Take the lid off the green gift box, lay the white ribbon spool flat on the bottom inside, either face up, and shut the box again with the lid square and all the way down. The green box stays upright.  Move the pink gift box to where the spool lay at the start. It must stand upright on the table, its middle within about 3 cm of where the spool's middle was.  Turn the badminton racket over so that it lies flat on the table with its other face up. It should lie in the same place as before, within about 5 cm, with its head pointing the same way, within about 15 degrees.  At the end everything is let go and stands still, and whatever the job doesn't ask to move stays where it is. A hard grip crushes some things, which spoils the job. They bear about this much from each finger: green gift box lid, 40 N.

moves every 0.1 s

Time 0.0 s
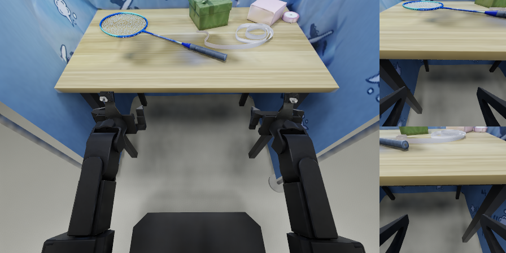C557 R565613339498536593600502501099e578610219 L450611337498536593600500502099e442609217

R500493500e500493500 L500493500e500493500 B500500501
R502485501e500486501 L502484500e499486501
R502479501e500479501 L502478500e499479501
R502474501e500474500 L501472501e499474501
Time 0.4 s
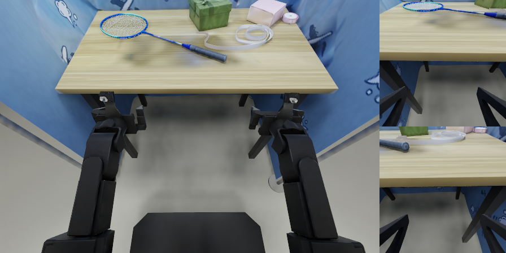C557 R565612339498536593600502501099e578609219 L450611337498536593600500502099e442609217

R501469501e499470501 L501468500e499469501
R501465500e499466500 L501464500e500466500
R501462500e500462500 L501461501e500462500
R501457501e500458499 L501457501e500458500
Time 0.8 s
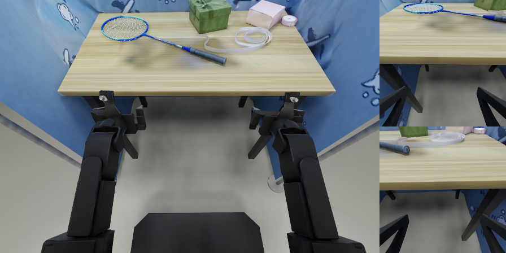C558 R564611337501538593600502498099e573609217 L448609339501537593600500499099e437608219

R500457501e499454499 L501456501e500454500
R501456501e499450499 L500454503e500450500
R501454502e499446498 L500454503e500446499
R502453503e499442498 L500453504e500442499
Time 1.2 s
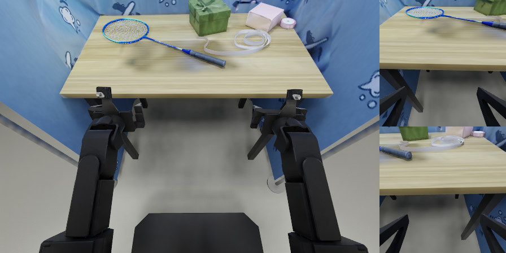C558 R563603339501539592600502498099e573604220 L447601341500537593600499501099e437603222

R501453504e499438498 L500453503e501438497
R501453504e498434497 L501453503e502434496
R501460503e497437495 L501460503e502437495
R501467503e496440494 L501467503e503440494
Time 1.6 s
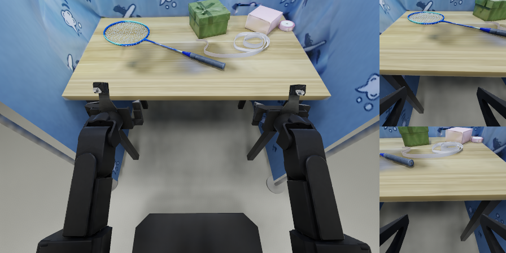C558 R562604331501538592600502498099e572608212 L446601332499537593600500501099e435607214

R501466503e496436494 L501466503e503436493
R502470502e496439494 L500470502e503439493
R501465503e496435494 L501465502e503435493
R501469502e496438494 L501469502e503438493
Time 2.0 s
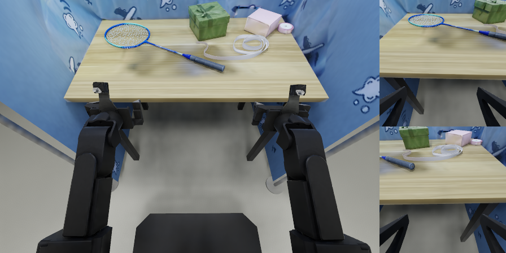C558 R563603332501538593600502498099e574607213 L447600333499537593600500501099e437606214

R501464503e496434494 L501464503e503434493
R501468502e496437494 L501468502e503437493
R501469503e496440494 L501470503e503440493
R501466502e496436493 L501467502e504436493
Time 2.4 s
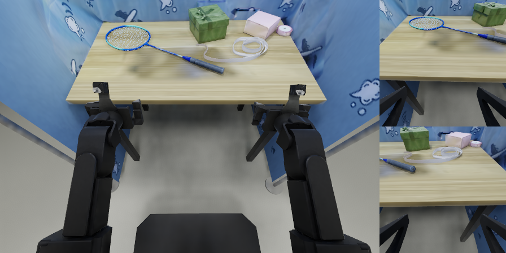C558 R562605335501538593600502498099e572609217 L446602337500536593600500501099e435608219

R501470502e496439493 L501470502e504439493
R501465503e496435493 L501466502e504435493
R501469502e496438494 L500469502e503438493
R501464503e496434493 L500465502e504434493
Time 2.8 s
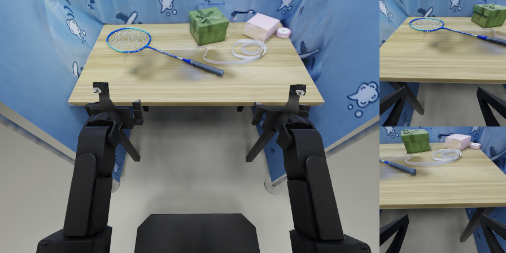C558 R564603337501538593600502498099e573607218 L448601338500537593600500500099e436607220

R501468502e496437493 L500468502e504437493
R501470503e496440493 L500470502e504440493
R501466502e496436493 L500467502e504436493
R501470502e496439493 L500470502e503439493
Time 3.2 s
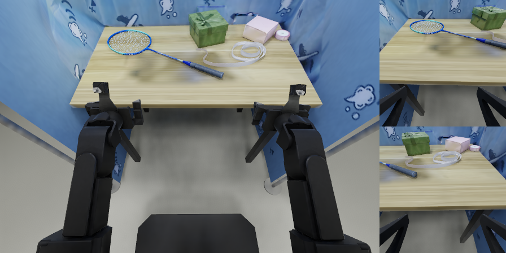C558 R563606336502538593600502498099e573610217 L447604338500536593600500500099e435610220

R501466502e496435493 L500466502e504435493
R501469502e496438493 L500469502e504438493
R501464503e496434493 L500465502e503434493
R501468502e496437493 L500468502e504437493
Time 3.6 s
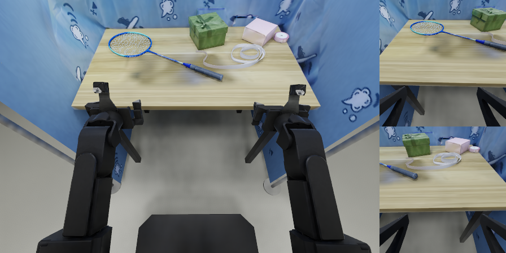C558 R561607336501538592600502498099e572611218 L446604338499537593600500501099e435610219

R501470503e496440493 L500470503e504440493
R501467502e496436493 L500467502e504436493
R501471502e496439493 L500470502e504439493
R501466502e496435493 L500466502e504435493
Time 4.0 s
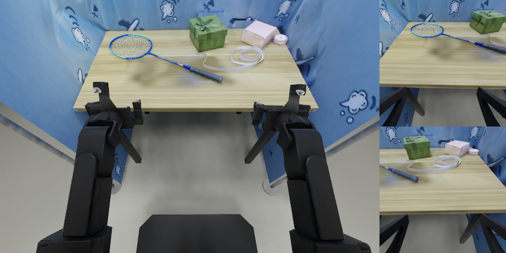C558 R567606335501537593600502498099e577610216 L451603336500536593600500501099e440609218

R501470502e496438493 L500469502e504438493
R501465502e496434493 L500465502e504434493
R501468502e496437493 L500469502e504437493
R501470503e496440493 L500471503e504440493
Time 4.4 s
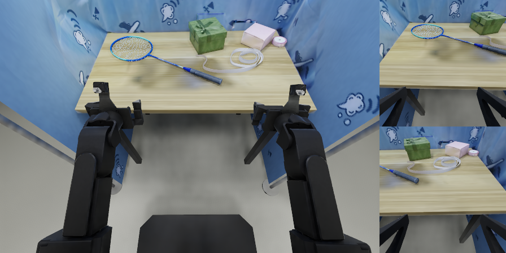C558 R566602341501538593600502499099e577606223 L450599342499536593600500501099e439606224

R501467502e496436493 L500467502e504436493
R501470502e496439493 L500471502e504439493
R501466502e496435493 L500466502e504435493
R501470502e496438493 L500469502e504438493
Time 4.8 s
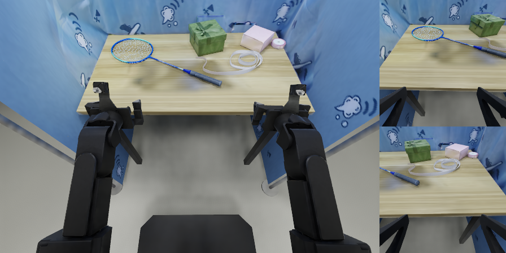C557 R564603337502538593600502498099e574607218 L448601339500536593600500500099e437607221

R501465502e496434493 L500465502e504434493
R501468502e496437493 L500468502e504437493
R501470503e496440493 L500471503e504440493
R501467502e496436493 L500467502e504437493
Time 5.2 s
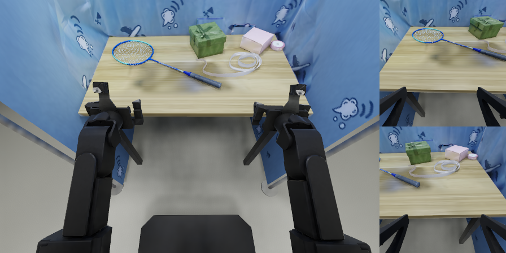C558 R562605334502538593600502497099e572609216 L447602337501536593600500500099e435609219

R501471502e496439493 L500471502e504440493
R501473502e496442493 L500473502e504443493
R501477502e496445493 L500477502e504446493
R501480501e496448493 L500480501e504449493
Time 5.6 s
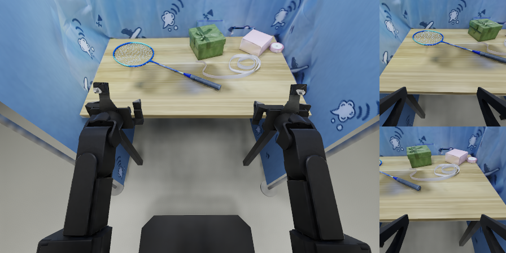C558 R562603337501536593600501498099e572608219 L447602340500535594600500500099e435608221

R502485501e496451494 L500482500e504452493
R502486501e496454494 L501482500e504455494
R501485501e496457495 L501483500e503458494
R500484500e496460495 L500484499e504461494
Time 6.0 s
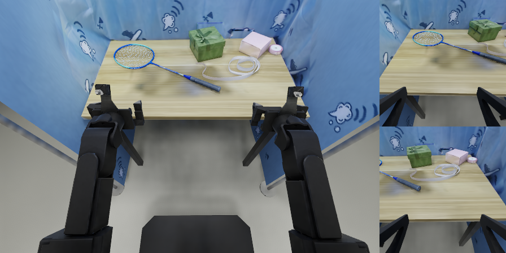C558 R564606337501536593600501499099e574609218 L448604339500535594600500500099e437608220

R501484500e497463495 L500485499e504464494
R501484500e497466496 L500486498e503466494
R501484499e497469496 L500485499e502469495
R500485499e497472496 L500483499e502472497
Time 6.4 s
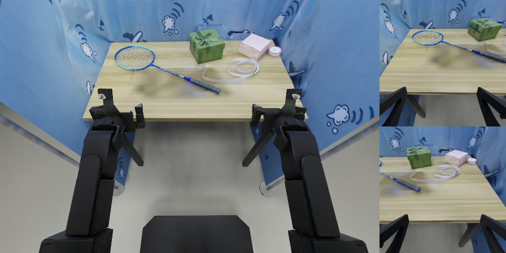C558 R567606333501536593600501499099e577606213 L451605334500535594600500500099e440605213

R499486498e497475496 L500483500e502475498
R499486498e498478497 L500484499e501478498
R500484499e499481498 L501484500e501481499
R500486500e499484499 L501486500e501484500
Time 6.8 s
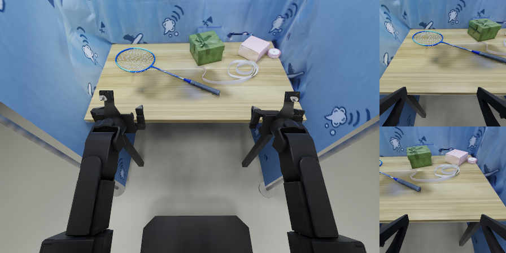C557 R562608340500537593600502499099e572606220 L446606341500536593600501500099e436606221

R500488500e499487499 L501489500e501487499
R499492500e499490499 L500492500e501490500
R499495500 L500495500
R499496500 L500496501
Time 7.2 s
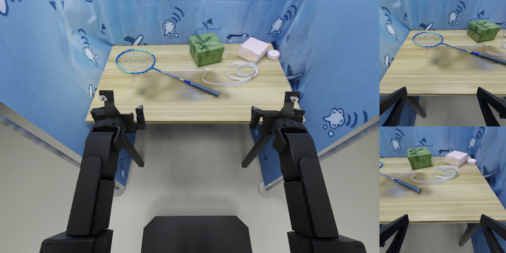C558 R564611337501537593600502498099e573609216 L447609338501536593600501499099e436608218

R499497500 L501498501
R499497500 L500498501
R499497500 L500498501
R499497500 L500497501
R499498500 L501498500
hold
R488503500497495498460 L498498496500504495460
R477506500494491496460 L496497492500508490460
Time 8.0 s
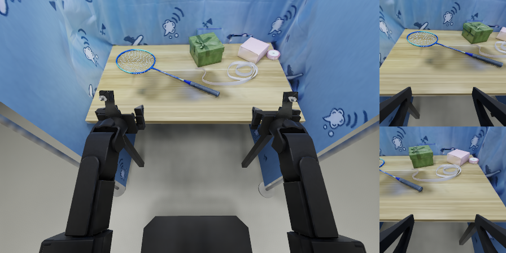C558 R561612336498539592600501502074e573609217 L450609338509536593600492494075e434607217

R463510500491485494460 L486495485501512487467
R456511502489482492480 L480492481501515484487
R455512504488481491500 L475495480500514485500
R455510508488481491500 L479498481499515484500
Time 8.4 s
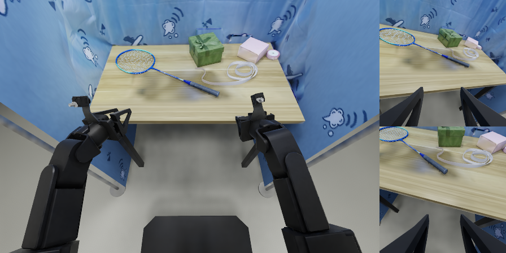C558 R544619335482555582597496525043e575609222 L448605331536527589591469473052e424604212

R456511507488481491500 L480502481498515484500
R456514505488481491500 L478503481498515484500
R456515505488481491500 L479504481498516483500
R454515505487480492500 L479506482497516483500
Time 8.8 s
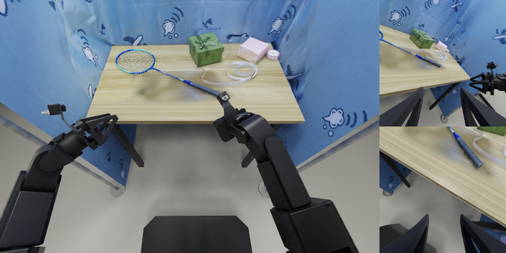C558 R524626334468574560583491555043e574608238 L443600321566506575564443448052e409596210

R453514506487481492500 L480507483496515484500
R451514506487481493500 L484507484497516483500
R448515504487480493500 L485504485498517483500
R452517505487481492500 L484503488498517484500
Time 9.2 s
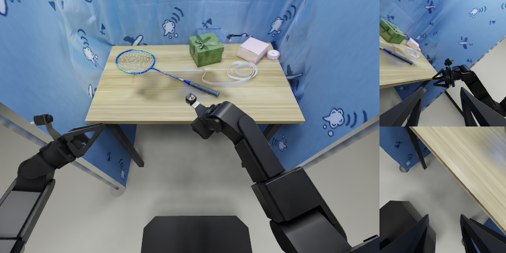C558 R507632333464585538566494575043e569605252 L439599313580486558534430437052e399589214

R461514505488485493500 L487503491498513488500
R470511505491489494500 L491506494497510492500
R486506504495494497500 L495502498499506495500
R497502503498498498500e503493513 L499503503499503503500
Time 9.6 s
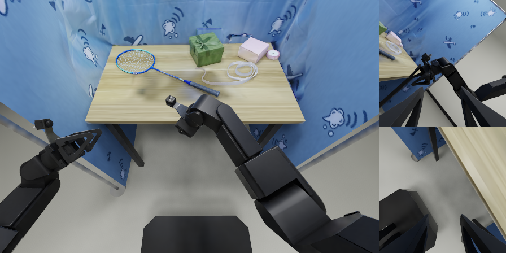C558 R493636333464591520552502585043e561601264 L436600308585474545512425434052e393584223

R502499504e507495508 L497497504
R505498506 L497496503
R508498508 L497495503
R508499507 L497495504
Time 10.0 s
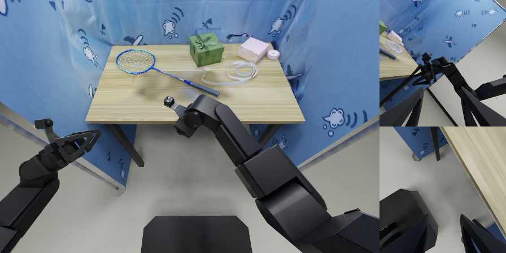C558 R492636333465591520551501586043e562601266 L436600309586475545512425435052e392584223

R505499505 L498496503
R503500503 L499497502
R502499501
R501499501
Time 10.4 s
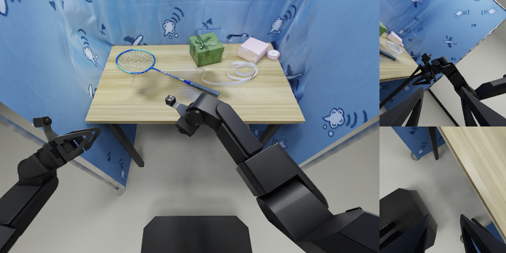C558 R494636334466592520552500586043e562600266 L435600309586475545513426434052e392583224

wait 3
B505499500
B510499500
B515499500
B518498500
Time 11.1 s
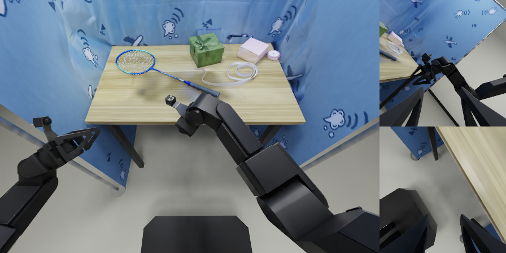C558 R491633333466592521552500585043e560597265 L432597309586475544512426434052e389581223

B520498500
B520497500
B520497500
B520497500
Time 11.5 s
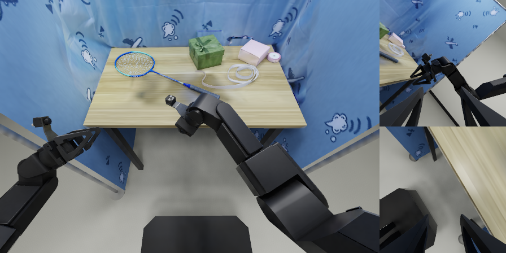C558 R494638333465592520551500586043e563602265 L436601308586475545513426434052e393585222

B520497500
B520497500
B520497500
B520497500
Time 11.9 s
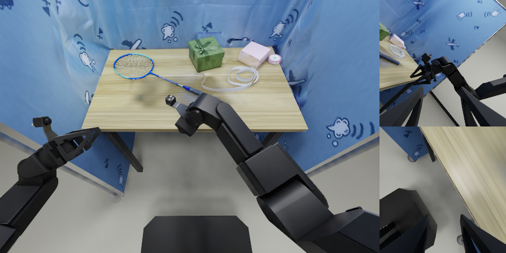C558 R492635335466592520552500586043e561599267 L434599310586475545513426434052e391582225

B520497500
B520497500
B520497500
B520497500
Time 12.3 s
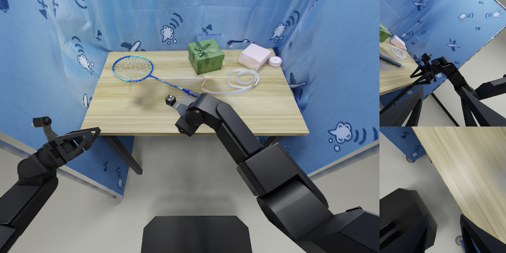C557 R491637334466592521552500585043e559601266 L432601310586475544512426434052e388584224

B520497500
B520497500
B520497500
B520497500
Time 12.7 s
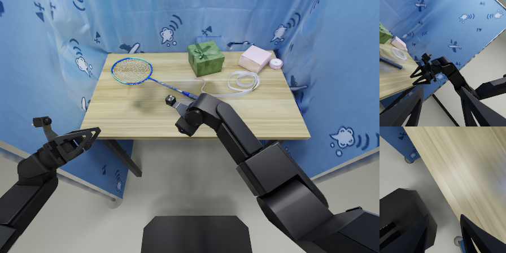C558 R492636335466592521553500585043e560600266 L434600311587475543512426434052e389584226

B520497500
B520497500
B520497500
B520497500
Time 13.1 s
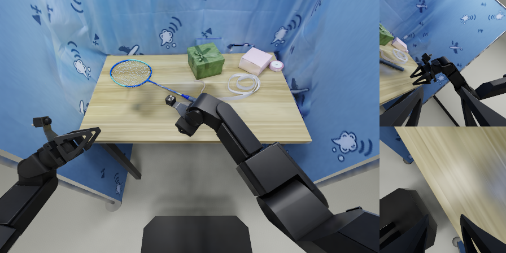C558 R493635336466592521553500585043e561599268 L434599313587475543512426434052e390582228

B520496500
B520496500
B520497500
B520497500
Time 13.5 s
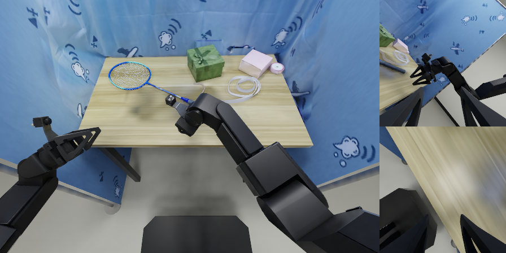C558 R493635337466592520551500586043e562599269 L435599312586475545513426434052e392583226

B520497500
B520497500
B520497500
B520497500
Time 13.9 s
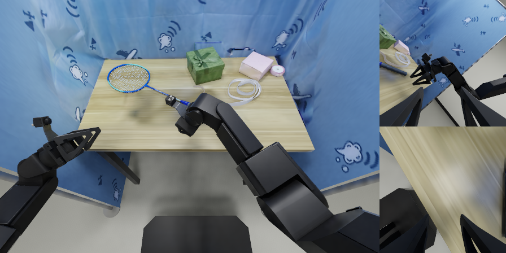C558 R494633335466592521552500585043e562598266 L435597311586475544512426434052e391581226

B520497500
B519497500
B519497500
B519497500
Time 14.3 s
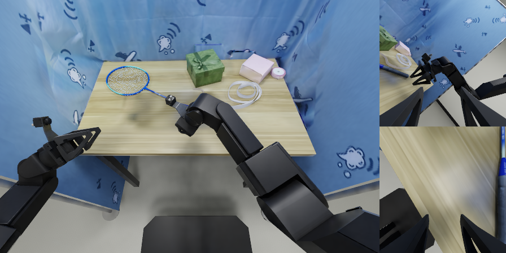C557 R491632333466592520552500586043e559596265 L432595308586475544513426434052e389579223

B520497500
B520497500
B520497500
B520497500
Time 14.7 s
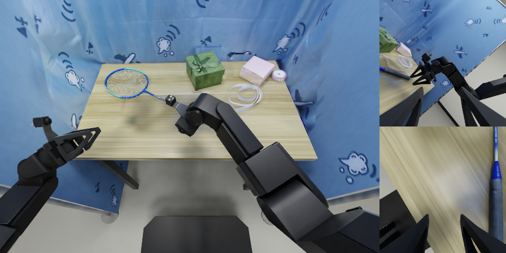C558 R490640338466592520552500586043e560604270 L432604313586475545513426434052e389587228

B520497500
B520497500
B520497500
B520497500
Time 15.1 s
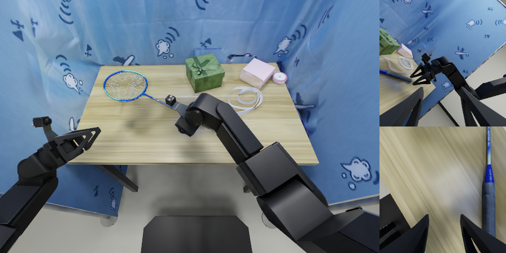C558 R495632334465592520551500586043e564597266 L437596309586475545513426434052e394580223

B520497500
B520497500
B520497500
B520497500
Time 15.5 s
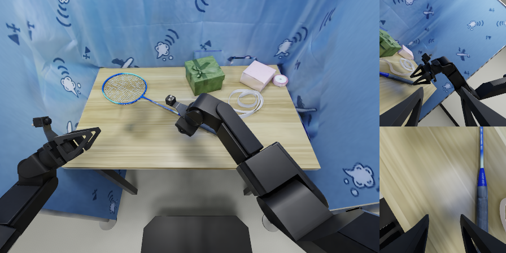C558 R491637333466592520551500586043e560601266 L432601308586475545513426434052e389584223

B520496500
B520496500
B520496500
B520497500
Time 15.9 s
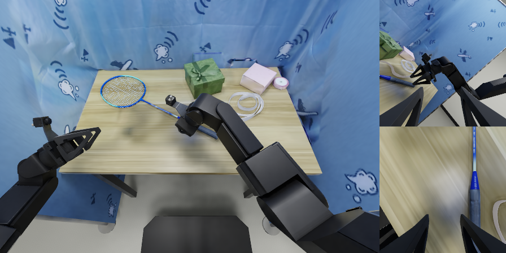C558 R490635337466592521553500585043e558599268 L431599313587475543512426434052e386582228

B520497500
B520497500
B520497500
B520497500
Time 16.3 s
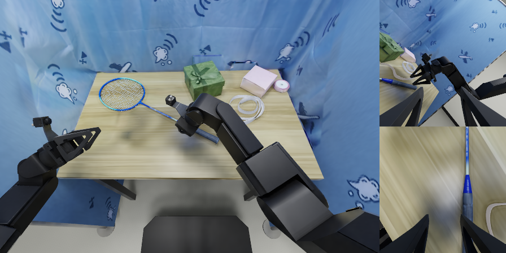C557 R494630336466592520552500586043e563594268 L436594311586475544513426434052e392578226

B520497500
B520497500
B520497500
B520497500
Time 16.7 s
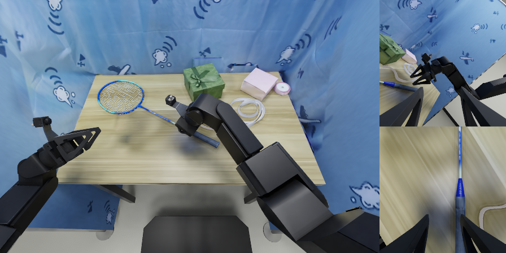C558 R494635334466592521552500585043e562599265 L435599310586475544512426434052e391582225

B520497500
B520497500
B520497500
B520497500
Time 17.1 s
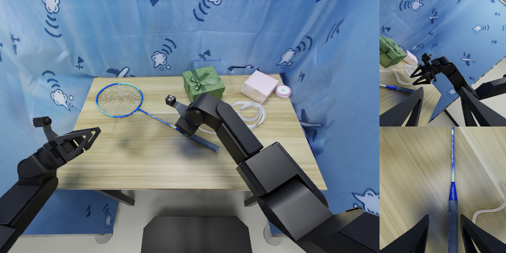C558 R492636335466592520552500585043e561601267 L433600310586475544512426434052e390584225

B520497500
B515497500
B510498500
B505498500
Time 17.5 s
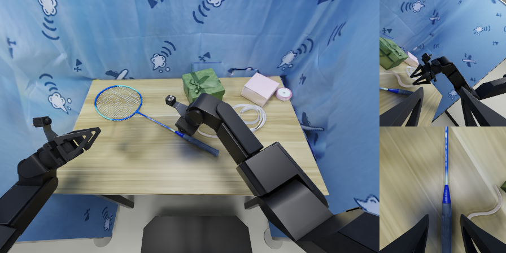C558 R495637331466592520552500586043e564601264 L436600307586475545513426434052e393584221

hold
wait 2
R500511501
R500522502
R503539502
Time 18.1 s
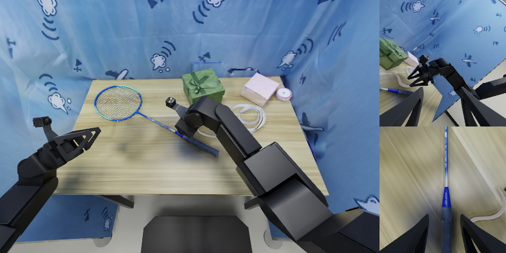C558 R494642332464591521552501586043e564601264 L436600306586475545513426434052e393584221

R504548503
R505542501498501498500
R504532498497500498500
R502522499e501495508
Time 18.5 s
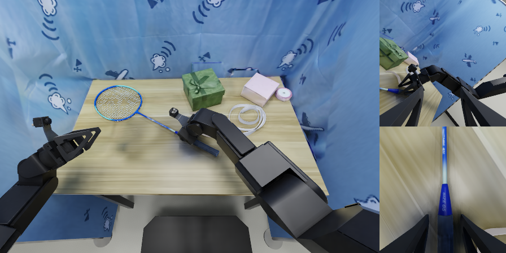C558 R495656333464591520552502585043e563600266 L436600306586475545513426434052e393584221

R500518500e501494509
R501510499
R503505498
hold
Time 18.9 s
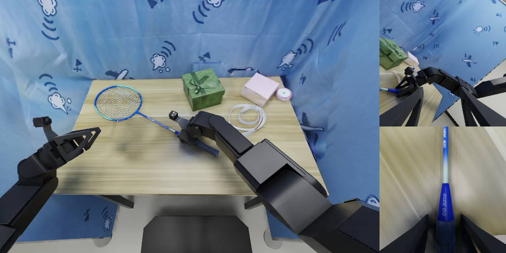C558 R494660333465592520551501586043e563599268 L436600306586475545513426434052e393584221

hold
hold
R501500500500501500460
R501500501500501500460
R501500500500500500472
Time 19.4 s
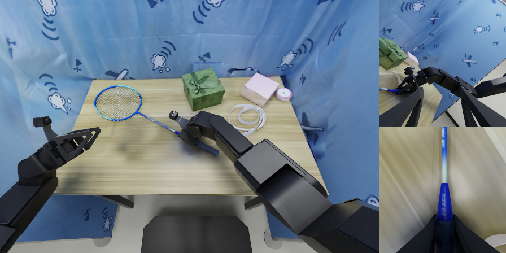C558 R495660333465592520552501585022e563599268 L436600306586475545513426434052e393584221

R501500500500500500479
R501500500500500500479
R501500500500500500479
R500488499
R500476499499500501490
R493464491497498510490
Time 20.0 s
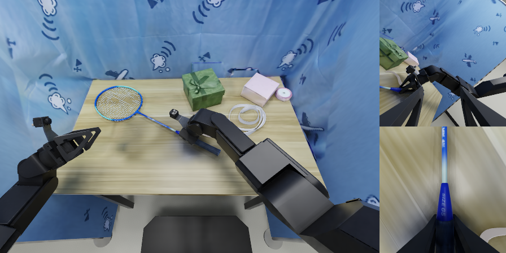C558 R495656332464592516551505586022e565599267 L436600306586475545513426434052e393584221

R484456485495498520490
R481458479494498524490
R480464474492497526490e508508481
R483469473491497525490e507507482
